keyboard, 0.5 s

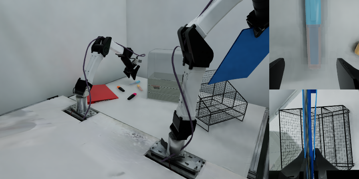R 472 48 712, 63 53 57, 29 52 -80, 6. L -21 450 1425, 43 81 39, 67 0 -75, 62. Camera 516, 0 37 93, 100 0 0

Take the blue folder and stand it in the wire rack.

R> a1 w1 x6 L> a1 x1
